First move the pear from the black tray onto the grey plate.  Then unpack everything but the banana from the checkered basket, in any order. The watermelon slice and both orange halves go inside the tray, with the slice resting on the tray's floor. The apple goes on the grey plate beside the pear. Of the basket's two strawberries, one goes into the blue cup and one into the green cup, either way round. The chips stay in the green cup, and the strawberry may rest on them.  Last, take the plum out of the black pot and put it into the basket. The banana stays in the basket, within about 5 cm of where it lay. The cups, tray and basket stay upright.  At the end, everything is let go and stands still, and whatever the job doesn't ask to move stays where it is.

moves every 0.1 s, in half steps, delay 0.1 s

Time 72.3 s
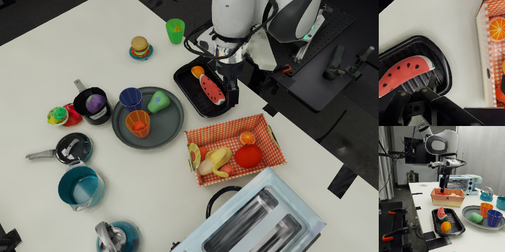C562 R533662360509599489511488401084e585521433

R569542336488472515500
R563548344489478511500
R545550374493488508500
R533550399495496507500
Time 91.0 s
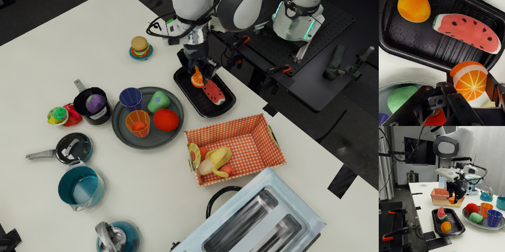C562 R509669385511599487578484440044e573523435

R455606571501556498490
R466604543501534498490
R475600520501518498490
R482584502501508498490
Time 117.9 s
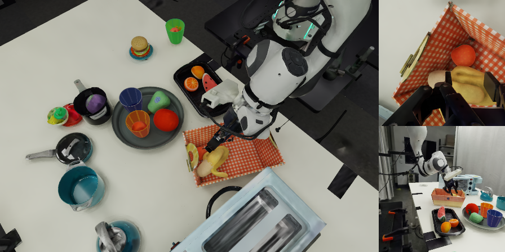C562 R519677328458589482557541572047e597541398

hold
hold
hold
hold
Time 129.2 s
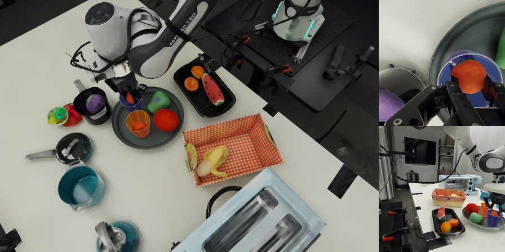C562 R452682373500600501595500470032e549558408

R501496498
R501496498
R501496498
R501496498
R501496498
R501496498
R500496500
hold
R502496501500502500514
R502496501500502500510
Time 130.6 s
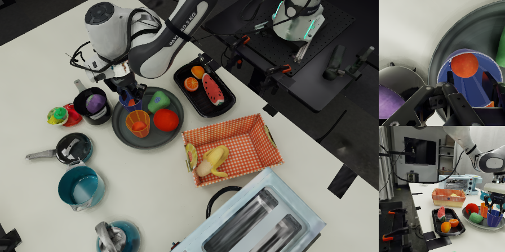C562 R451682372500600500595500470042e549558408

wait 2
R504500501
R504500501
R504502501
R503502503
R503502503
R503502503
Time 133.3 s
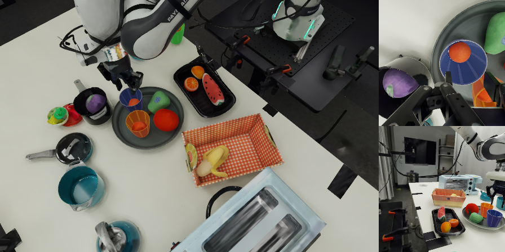C562 R450667372500600497594499465046e551552411

R335488500489536496500
R325504496488538493500
R354528488490526494500
R383542480493516495500
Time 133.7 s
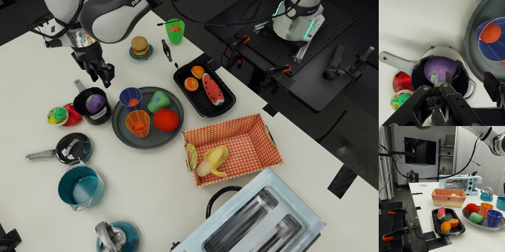C562 R430661374500600492586496449047e541562415

R424540475495506496500
R457532472
R479522477
R490512481
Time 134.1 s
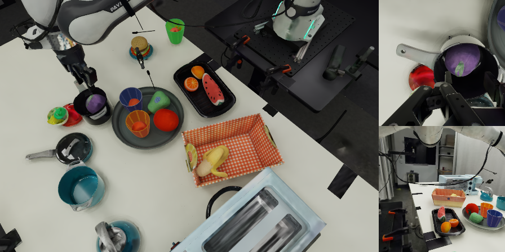C562 R419665374500599490583494444047e531579419

R494506487
R491498490
R487490489
R489482485
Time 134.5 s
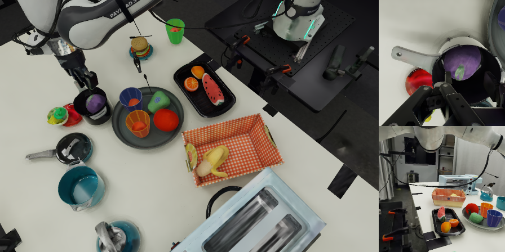C562 R419669373503599490583492444047e529585420

R493480484
R498484489
R500492496
hold
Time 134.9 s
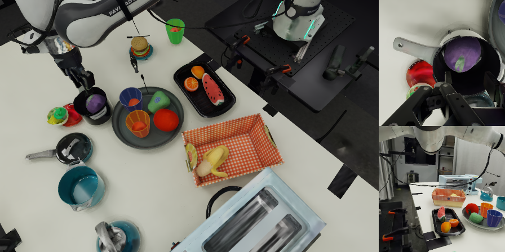C562 R417666371501599489583493445047e529586421

R503502503e504486495
R503504503e504486495
R503504503
R502502505e504484495
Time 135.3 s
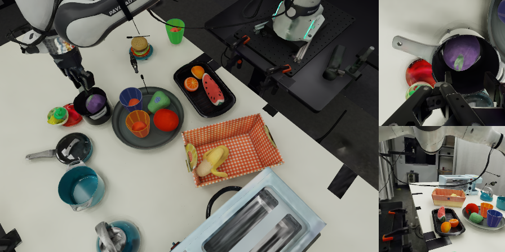C562 R418666371501599488583492445047e529587421

R502502507
R502502507
R500500506
R499498502
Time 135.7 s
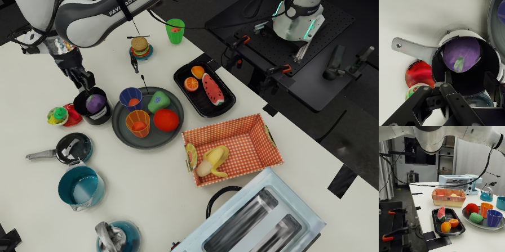C562 R418667371502599488583492445047e529587421

R499494502e507484494
R498494499e507484494
R498494499
R500496500e505486493
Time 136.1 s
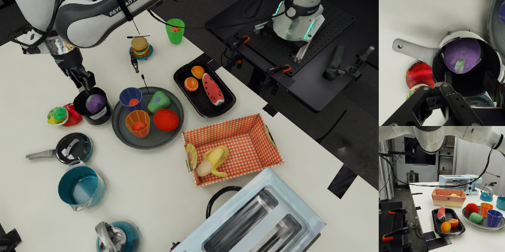C562 R418667371502599489583492445047e529586421

Re505486493
hold
hold
R501500496
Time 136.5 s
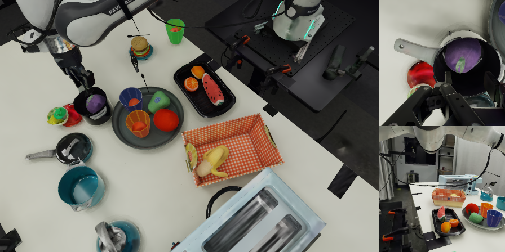C562 R418666372501599489583493445047e529586421

hold
Re503494497
Re503494497
Re503494497
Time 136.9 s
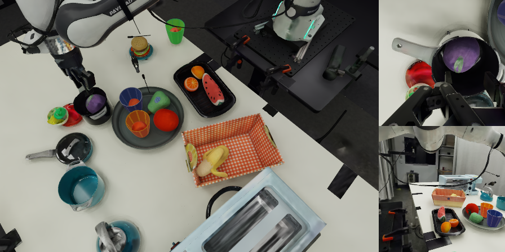C562 R418666371502599489583493445047e529585420

Re503494497
R500522500505504504500e510490485
R503546497508506507500e517490474
R507568494508506507500
R511580494507504505500
R510570497506504502500
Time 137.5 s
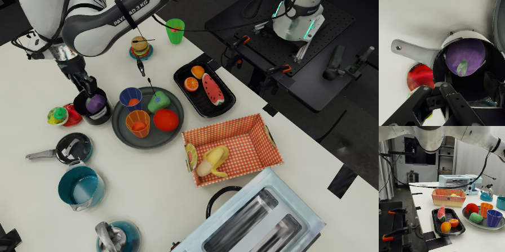C562 R418671371499600491583496444047e530585419

R502560501
R497540503
R493526502
R492516499499502502514
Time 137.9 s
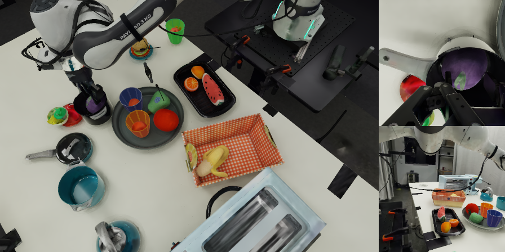C562 R420679371498600493582497443047e531587417

R493512497499502502514
R493516497499502502511
R494522498
R494528498
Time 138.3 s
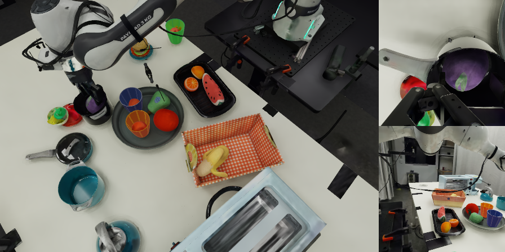C562 R420680371498600493582497443061e531588417

R495532496
R495530496
R494528493
R494520493
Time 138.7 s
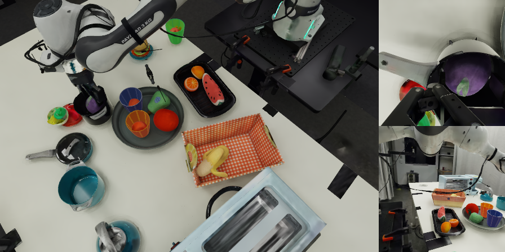C562 R420682371498600493582498443061e531588416

R493516491
R493512491
R493512491
R493512491
R493512491
R493512491
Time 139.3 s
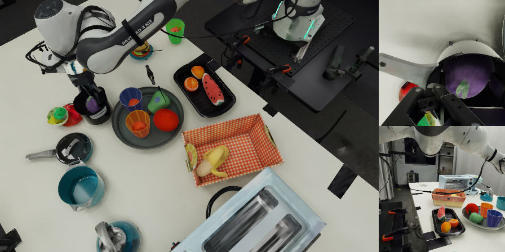C562 R420684371498600493582498443061e531589416

R493508491
R494504493
R495500496
R496498499
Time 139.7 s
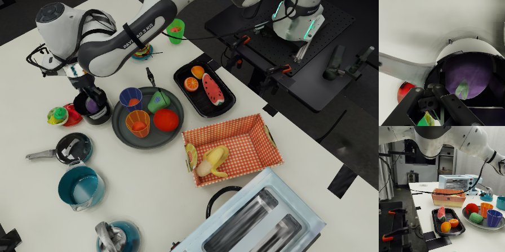C562 R419685370497600493582499443061e530591417

hold
hold
hold
R504500500
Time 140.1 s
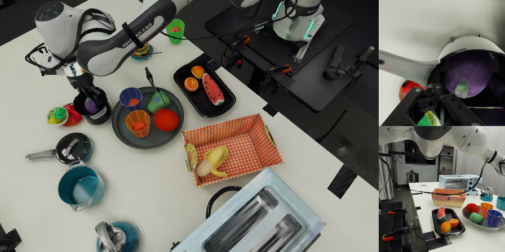C562 R418685370497600492582498442061e530592417

R504500500
R504500501
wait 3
R504500501501500498460
R504500501501500498460
R504500501501500498460
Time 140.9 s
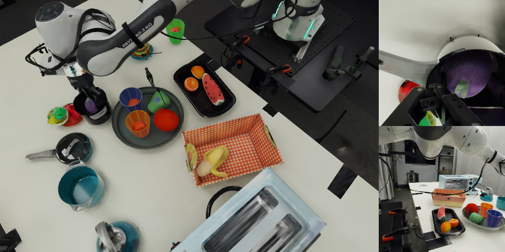C562 R419685370497600492582498442054e530592417

R502500501501500498460
R502500501500500500460
R499500502500500500460
hold
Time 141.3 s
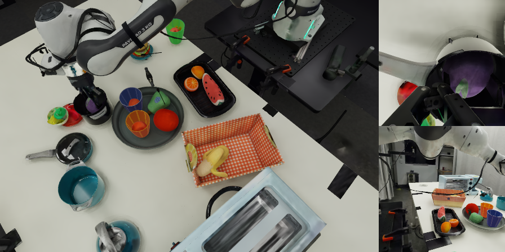C562 R419685370498600492582497443051e530592417

hold
R494478498
R491456494
R486422492
R482398491
R484378496
R489370500
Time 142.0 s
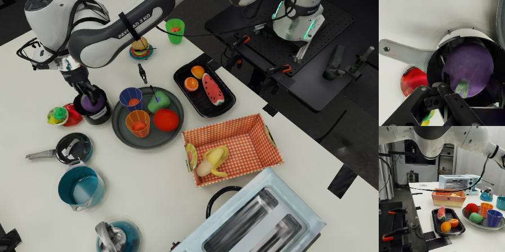C562 R418675368498600491582496443051e529591419

R497384501
R504400501506502502490
R522428494508502501490
R538452485508502501490
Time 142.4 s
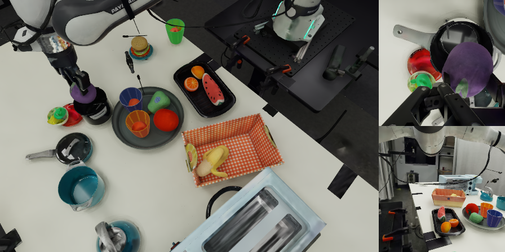C562 R416659366498599489582495443051e529587420

R573468477509502499490
R570480485509502499490
R598480487509504499490
R630476486508506501490
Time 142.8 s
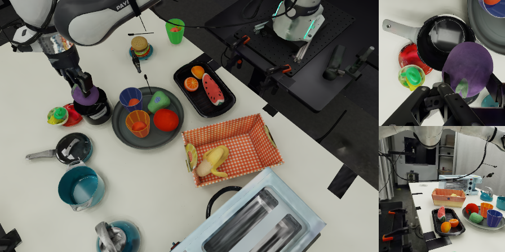C562 R421654361498599490582496444050e533580416

R663474484508506501490
R696478482508508497490e643310481
R725500500510510491490e646318501
R737530520511510487490
